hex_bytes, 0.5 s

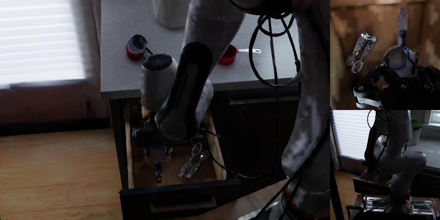R -22 930 701, -2 100 0, -100 -2 -5, 50. Camera 829, 0 73 68, 100 0 0

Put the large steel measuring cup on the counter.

5CC6C33438097FA7FE4B5
